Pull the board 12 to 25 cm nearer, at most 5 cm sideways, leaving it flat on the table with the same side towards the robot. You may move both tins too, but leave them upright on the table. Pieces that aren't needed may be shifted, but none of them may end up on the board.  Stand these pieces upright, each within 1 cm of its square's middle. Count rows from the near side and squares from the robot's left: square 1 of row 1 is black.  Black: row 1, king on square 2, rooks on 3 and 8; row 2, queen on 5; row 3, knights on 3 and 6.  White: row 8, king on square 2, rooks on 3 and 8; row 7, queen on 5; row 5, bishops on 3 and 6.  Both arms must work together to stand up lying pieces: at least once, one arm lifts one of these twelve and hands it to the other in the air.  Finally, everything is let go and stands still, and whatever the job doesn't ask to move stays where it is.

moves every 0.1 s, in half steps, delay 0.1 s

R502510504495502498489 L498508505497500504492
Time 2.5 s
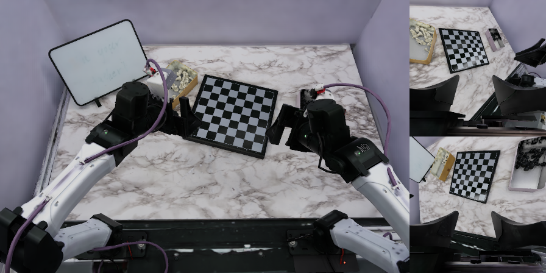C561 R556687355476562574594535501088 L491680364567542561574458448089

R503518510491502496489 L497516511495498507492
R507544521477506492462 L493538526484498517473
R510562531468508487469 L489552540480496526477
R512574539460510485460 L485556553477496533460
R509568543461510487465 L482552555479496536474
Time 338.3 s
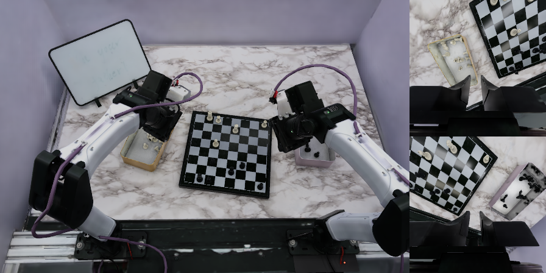C561 R561707356481591538589499546027 L471709367523591535584499446028

L457542521497476504500
L461546516496480505500
L459550517496478505500
L458550515494480506500
L464546513496482505500
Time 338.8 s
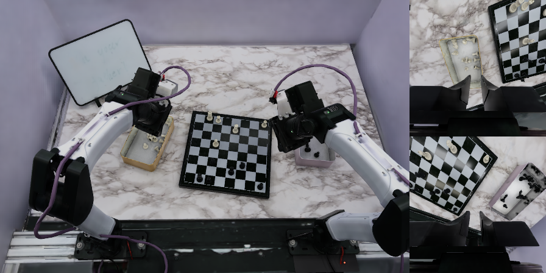C561 R561707356481591538589499546027 L465711371519590539590499457028

L467542511495484503500
L468542508495484503500
L468542508493484504500
L470544507493486504500
L474540502494488506500
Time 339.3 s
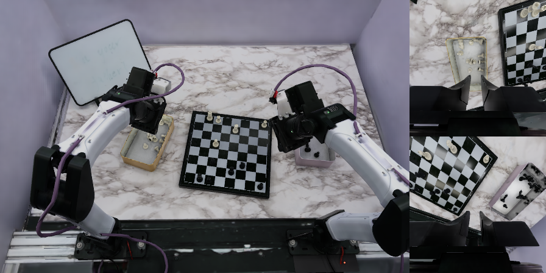C561 R561707356481591538589499546027 L461713374517590540593498464028

L478538501494490506500
L480534497494492506500
L482534496494492506500
L481534494494494506500
L481534494494494506500
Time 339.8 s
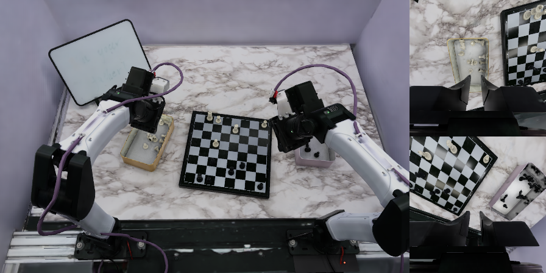C561 R561707356481591538589499546027 L461713375517590541594498465028

L484530495493494504500
L488518499495496503500
L496506502
hold
hold
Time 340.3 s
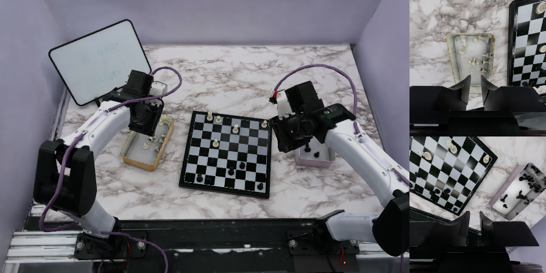C561 R561707356481591538589499546027 L458718374514592538595499468028

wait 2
L505494504497486495500
L507492510494470489500
L508490514492458484494
L509486520491450482494
L508480523491446480490
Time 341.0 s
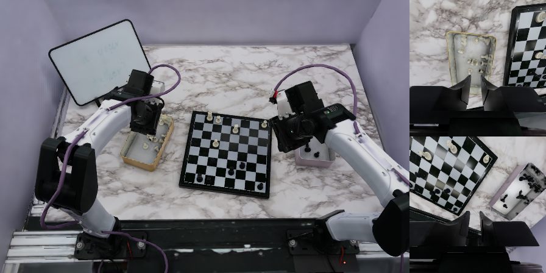C561 R561707356481591538589499546027 L459718375513592536598494480025

L509478522490444481494
L509480520490444481491
L509484518487444480494
L507486517487444480493
L507488517487444480500
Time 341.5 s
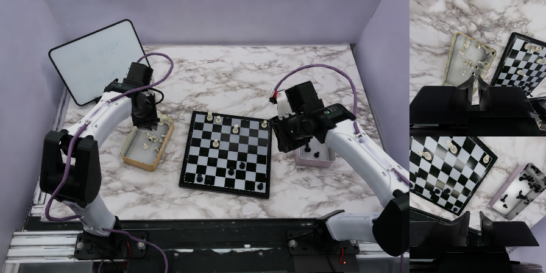C561 R561707356481591538589499546027 L461717379512593535597482516011

L509486518487444480495
L511486517487444480500
L511488517487444480493
L509490518487444480500
L509490518487444480500
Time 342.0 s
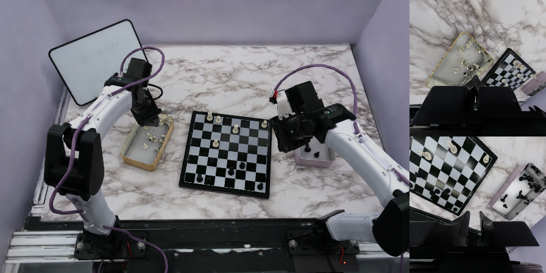C561 R561707356481591538589500546027 L463717382510594532584474548000

L509490518489444479500
L509490518488444477500
L511492517488444477500
L510494519486444478500
L515494519488446477500
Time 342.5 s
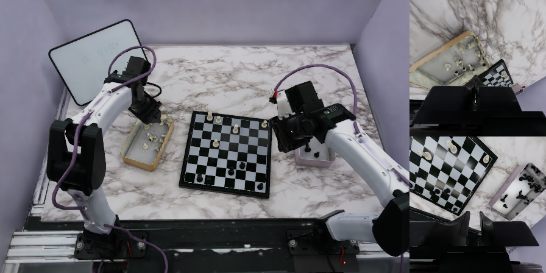C561 R561707356481591538589500546027 L464718385510595530560471574000

L517494518487446475500
L516494517487446475500
L515496519487446475500
L515496519487444475500
L517500518488448477500
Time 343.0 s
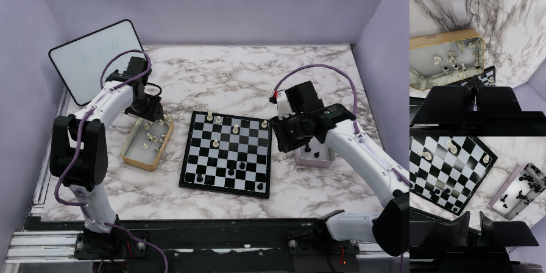C561 R561707356481591538589500546027 L465720388511596527530471591000

L517502518489452479500
L516504514492468484500
L516506509495480487500
L519506506498492492500
L519510501499498494500
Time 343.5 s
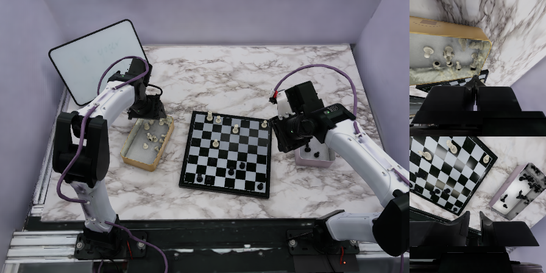C561 R561707356481591538589500546027 L467721390512596526509473596000

L518516495497500495500
L516520492495502496500
L514518488494502497500
L514514488494504497500
L513510486494504497500
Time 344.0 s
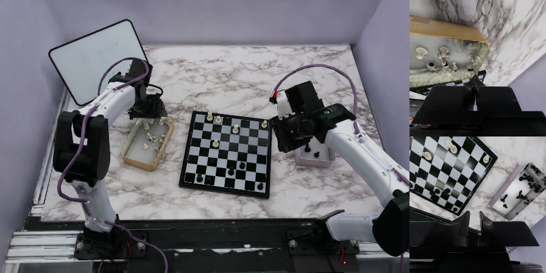C561 R561707356481591538589500546027 L467722392513595528506471596000

L513508486494504497500
L512508484494504497500
L512510484494504497500
L510510485495504498500
L508508489
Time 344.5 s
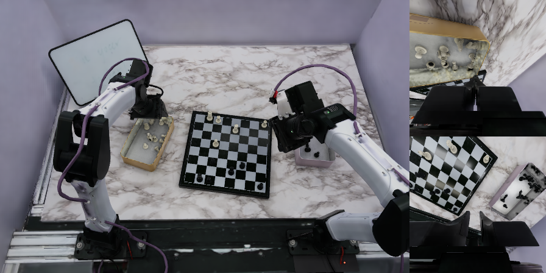C561 R561707356481591538589500546027 L468723391514595527507472596000

L505504493
L500500496
L498500496
L498500496
hold
hold
